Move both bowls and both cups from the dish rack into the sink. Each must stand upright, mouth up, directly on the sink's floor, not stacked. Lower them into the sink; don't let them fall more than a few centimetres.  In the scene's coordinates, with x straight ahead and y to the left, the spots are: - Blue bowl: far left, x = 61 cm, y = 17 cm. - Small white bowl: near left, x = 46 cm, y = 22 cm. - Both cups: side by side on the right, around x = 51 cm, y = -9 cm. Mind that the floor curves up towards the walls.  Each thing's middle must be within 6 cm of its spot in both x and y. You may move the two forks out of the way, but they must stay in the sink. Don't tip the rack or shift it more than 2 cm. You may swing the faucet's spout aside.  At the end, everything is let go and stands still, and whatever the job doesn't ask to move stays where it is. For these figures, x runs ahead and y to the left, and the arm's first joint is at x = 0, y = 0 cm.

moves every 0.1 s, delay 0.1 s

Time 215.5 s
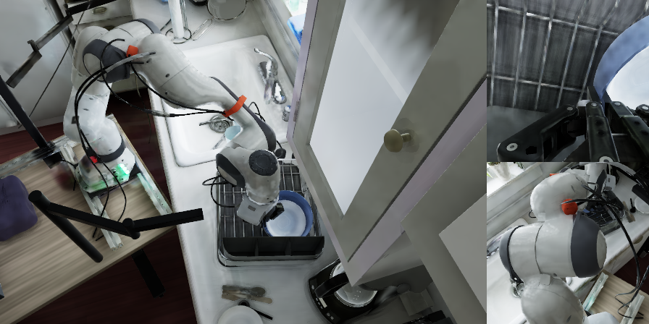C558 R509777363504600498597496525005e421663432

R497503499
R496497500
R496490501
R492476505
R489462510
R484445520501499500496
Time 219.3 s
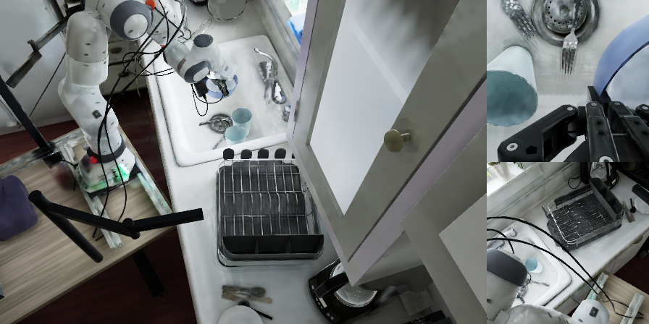C558 R476814531519596520462488592005e412665474

R531553534508498496496
R531540527506500497496
R528529525505501497496
R525514520504501497496
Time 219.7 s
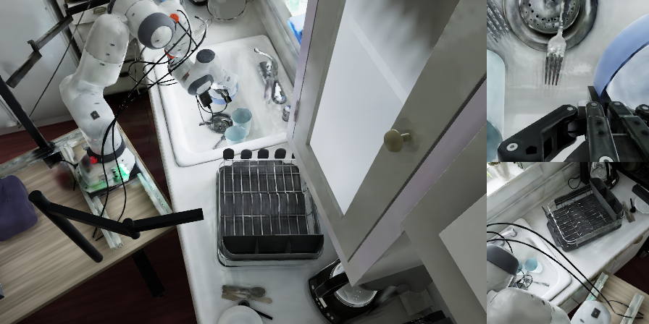C558 R479829536519595524459486590005e423677480

R523504517504501497496
R521497515504501497496
R519494513504501497496
R518493512504502498496
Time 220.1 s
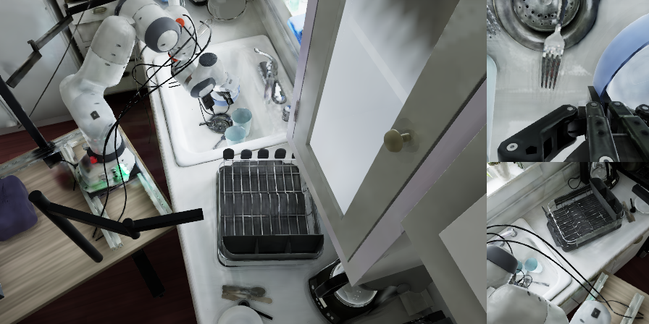C558 R480832537520595525459485590005e425680482

R517494511503502498496
R515495509503502498496
R510498506
R505500503
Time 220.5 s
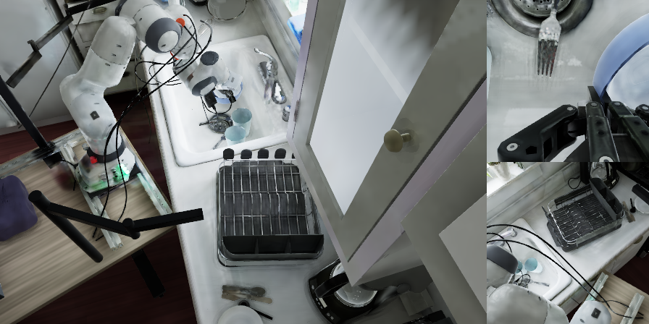C558 R484830540522594527460484590005e426681482

R501502500
hold
hold
hold
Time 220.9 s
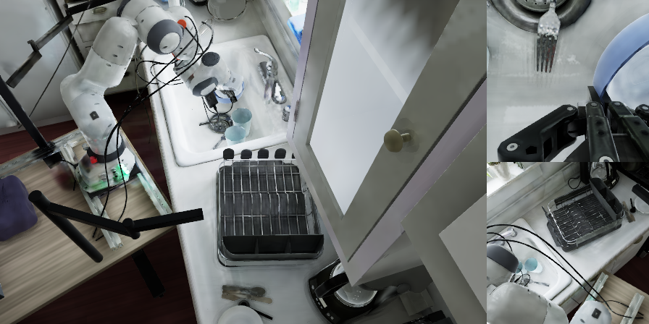C558 R485830540522594527460483590005e427682482

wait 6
R499502500
R499506500
R499513500
R499519500
R500521501
R501521502
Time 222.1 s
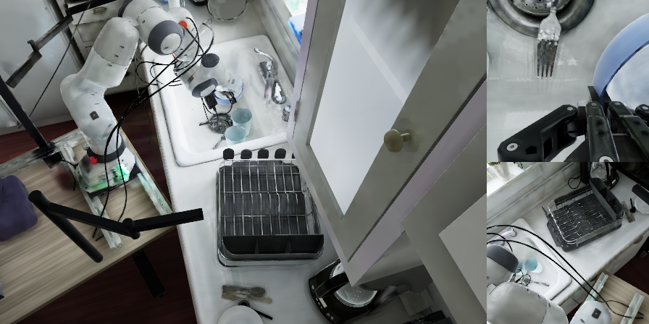C558 R484833540522594527460483590005e427683483

R502516503
R503510503
R503506503
R503504503
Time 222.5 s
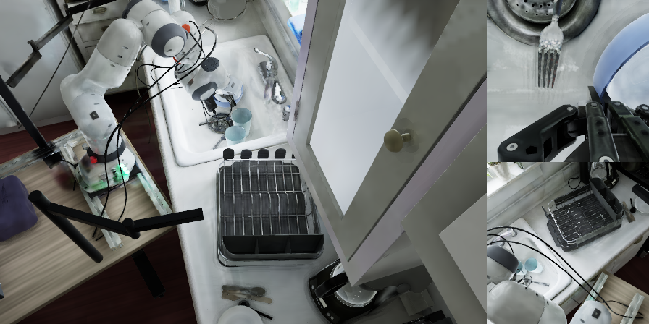C558 R484837540522594527460483590005e429686484

R503503503500499500522
R502503502500499500522
R501503502500499500521
R500504500499499500512
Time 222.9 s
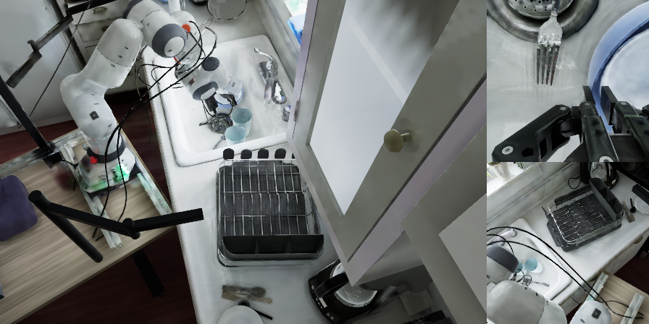C558 R485836540522593528460483590023e429686484

R499505499
R498504499
R499503499
hold
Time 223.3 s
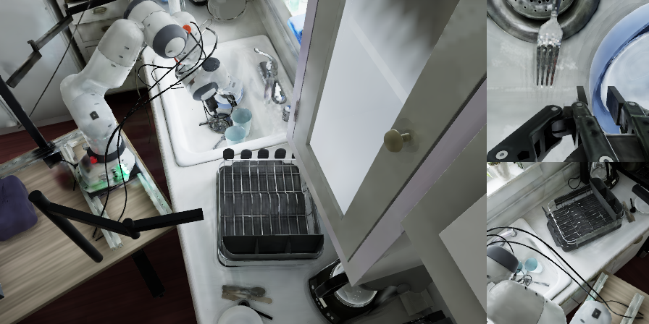C558 R484837540522594527460483590027e429687484

hold
hold
hold
hold
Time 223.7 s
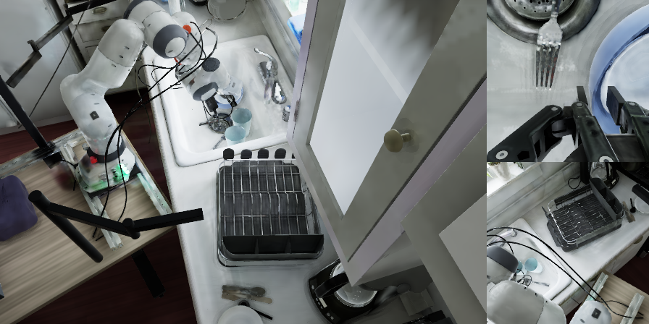C558 R485838540522594527459484590027e429687484

hold
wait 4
R499493500
R498488499
R497474497
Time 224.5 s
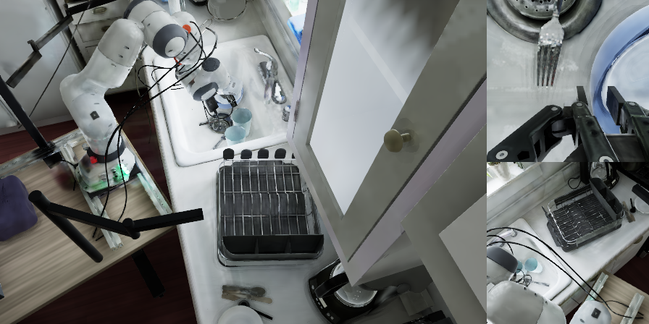C558 R485837540522594527459484590027e429686484

R495462495
R490461493500504503500
R486465492500507504500
R481477493501515507500
